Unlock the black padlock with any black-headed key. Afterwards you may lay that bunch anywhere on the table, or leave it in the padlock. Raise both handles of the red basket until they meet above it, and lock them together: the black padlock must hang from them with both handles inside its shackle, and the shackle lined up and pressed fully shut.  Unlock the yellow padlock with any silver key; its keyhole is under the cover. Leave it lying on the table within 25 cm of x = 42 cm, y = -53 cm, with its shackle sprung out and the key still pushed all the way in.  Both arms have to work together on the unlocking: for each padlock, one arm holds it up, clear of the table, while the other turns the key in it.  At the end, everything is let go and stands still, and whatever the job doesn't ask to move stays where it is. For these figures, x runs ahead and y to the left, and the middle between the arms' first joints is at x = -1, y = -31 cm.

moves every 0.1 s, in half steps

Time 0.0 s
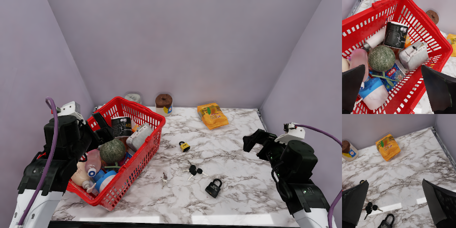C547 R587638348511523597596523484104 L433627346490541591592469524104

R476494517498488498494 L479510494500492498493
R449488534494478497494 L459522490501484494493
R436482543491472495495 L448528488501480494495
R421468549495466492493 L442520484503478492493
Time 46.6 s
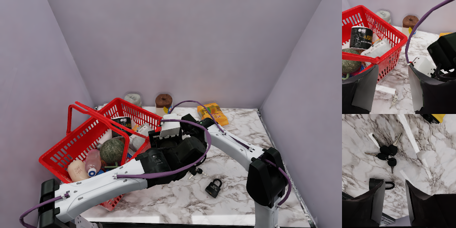C547 R533686352494599514546490588039 L493631347475516596597502525054

R553564474470508485500 L490562463499504528500
R549572470472508487500 L490564467499504526500
R539560472477506490500 L489540477500502518500
R526542481481504494500 L496540480500504514507
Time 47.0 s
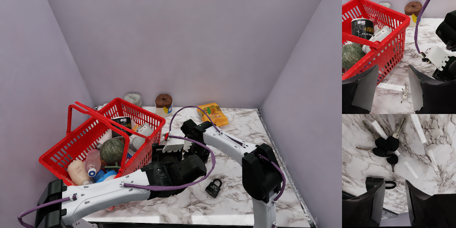C547 R539695349501600504548496588039 L492643342478517596597516520055

R517520490488502499500 L500546482497506512507
R511506493492502501500 L504570479492510517506
R511504493492502501500 L506552483494508515500
R511504491492502501500 L517556486491512509500
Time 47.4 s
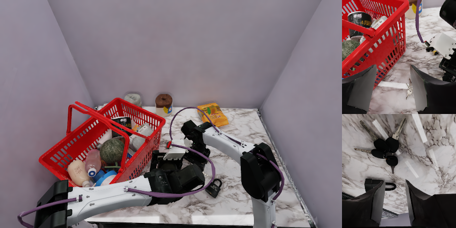C547 R539696350501600503548497588039 L492652339480519596596523516062

R513504491492502499500 L527564487487514507500
R513504491492502499500 L532586484481518510500
R509502491494502499500 L529570487485516510500
R505502489494500499500 L539574486483518506506
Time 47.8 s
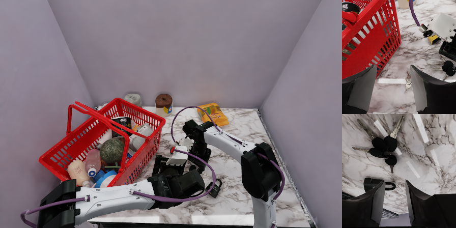C547 R540696350500600502549498587039 L494662338485526596596528507062

R503502490 L549576487482522504506
R503502492 L559584485480524502500
R502502496 L549570487484520502500
L557566486484522500500
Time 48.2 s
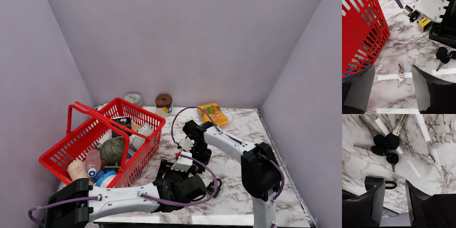C547 R541696349501600500549500587039 L500672336494534594596529496067

L567560487483524496500
L579568485483528494500
L563558487486524498500
L567554485487526495505
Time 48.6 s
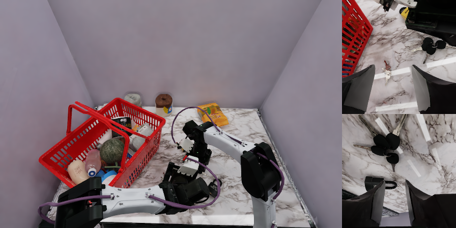C547 R541697349501600500549500587039 L509680335505541591595526484068

L577548484487528491505
L591550482487530487500
L573544484489524491500
L578538481491526491500
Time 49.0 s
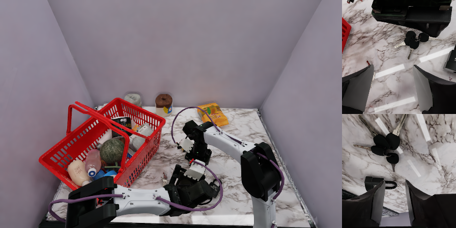C547 R541697349501600500549500587039 L518688333516546587593521471072

L588528480493528487500
L602528479492532483500
L614526477492536481500
L620516477494536479500
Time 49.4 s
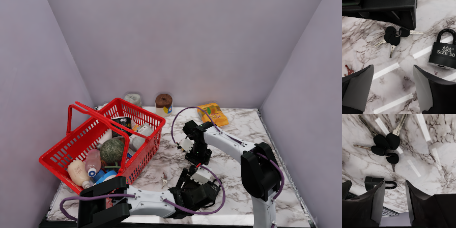C547 R541697349501600500549500587039 L527695330529550581589516458072

L620502479497536476500
L601492483500528478500
L589488482500524480500
L579486485500522482500
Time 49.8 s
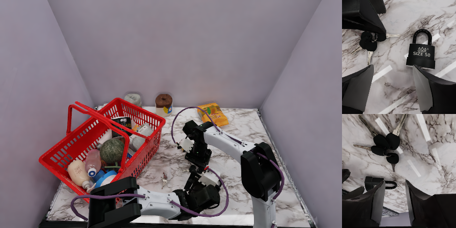C547 R541697349501600500549500587039 L538697328542550576584510447072

L575484488502520482500
L569486486502518484500
L561488487502516486500
L557486490502514486500
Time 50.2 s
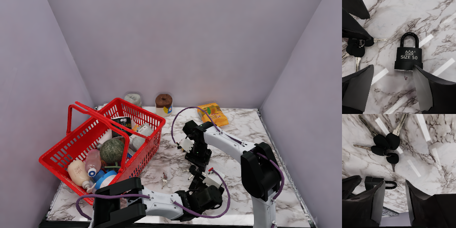C547 R541697349501600500549500587039 L544698326549548572581506441072

L553484490500512486500
L551484492501510488500
L551484490501510488500
L547486491503510488500
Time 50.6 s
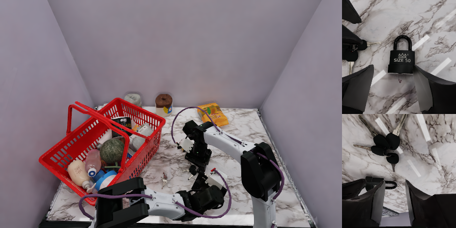C547 R541697349501600500549500587039 L547698326553547570579504438072

L539488492503508490500
L534488494501506492500
L530488495501504492500
L528488497501504492500
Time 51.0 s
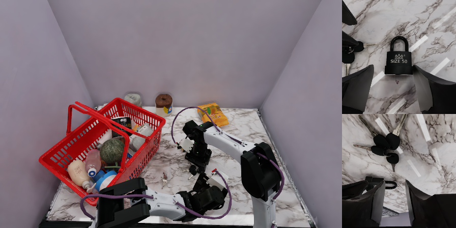C547 R541697349501600500549500587039 L548698325555546570578503437072

L528488497501504492500
L524488497501504494500
L518490496
L508494497
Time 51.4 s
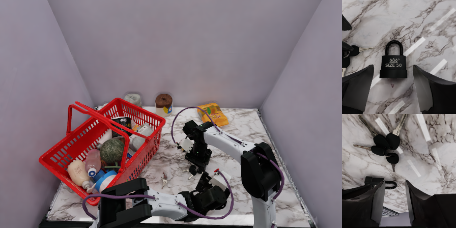C547 R541697349501600500549500587039 L552696325557544569577501436072

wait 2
L496504502
L496504502
L496504502
L496504500
L496502502
L496502502
hold
L496502500
R492524501 L497516506
R486542502 L499526508
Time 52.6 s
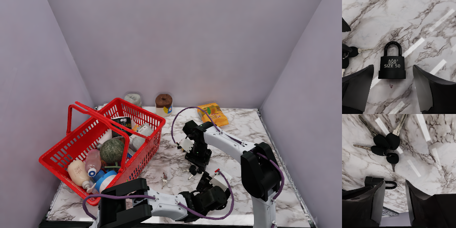C547 R540697349501600500549500587039 L552696324558544569576501435072

R484556500500498500500 L499534510
R484560498 L499534508
R484552498 L497522508
R484536500 L497512506
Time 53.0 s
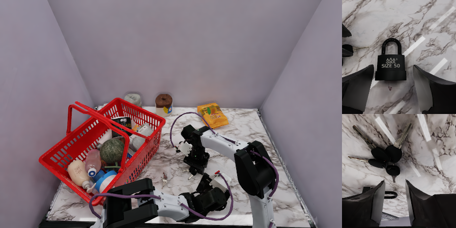C547 R539705349501600499548500588039 L553701325558545568576501435072

R488528501 L494512505
R492526501 L494518503
R494522497 L492520503
R495518494 L490526503
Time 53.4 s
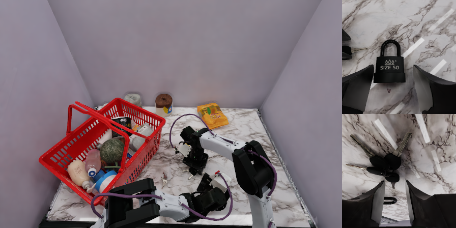C547 R539707349501600500548499588039 L554701325558544569576501435072

R495512494 L488526501
R495508494 L488530501
R497508494 L486534502
R497508494 L488526501
